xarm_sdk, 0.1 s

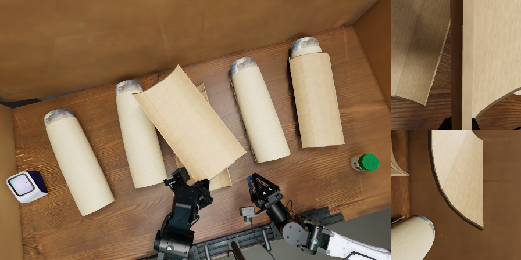R 235 -98 242, 95 28 -13, 14 -2 99, 78. L 262 56 249, 39 -52 -76, 28 -72 64, 4. Camera 313 70 1034, 15 -4 -99, -28 -96 0
right.set_servo_cartesian([234.7, -97.7, 241.6, 97.4, -3.3, 105.7])
right.set_gripper_position(644)
left.set_servo_cartesian([262.4, 56.1, 249.0, 140.0, -7.7, 27.4])
left.set_gripper_position(36)

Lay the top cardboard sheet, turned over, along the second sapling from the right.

right.set_servo_cartesian([238.3, -71.9, 227.7, 95.0, -0.4, 108.4])
right.set_gripper_position(693)
left.set_servo_cartesian([265.1, 54.4, 260.8, 139.0, -7.4, 28.7])
left.set_gripper_position(0)
